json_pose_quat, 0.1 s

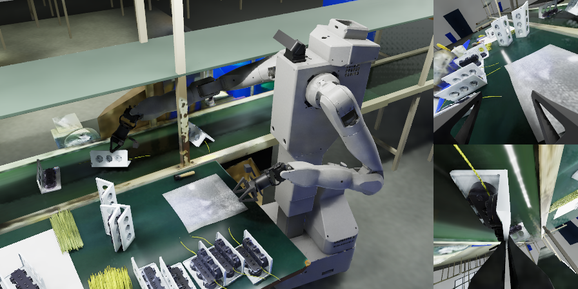R 907 -281 127, 58 8 -81, 33 89 33, 4. L 445 242 126, 93 -1 -37, -14 -94 -31, 90. Camera 977 1434 1281, -28 -78 -56, -94 34 0
{"right": {"position": [0.907, -0.281, 0.127], "rotation": [0.287, 0.211, 0.928, 0.110], "gripper": 0.004}, "left": {"position": [0.445, 0.242, 0.126], "rotation": [0.093, -0.814, 0.147, -0.555], "gripper": 0.090}}

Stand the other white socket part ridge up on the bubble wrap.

{"right": {"position": [0.910, -0.281, 0.147], "rotation": [0.297, 0.210, 0.924, 0.118], "gripper": 0.000}, "left": {"position": [0.444, 0.242, 0.124], "gripper": 0.089}}
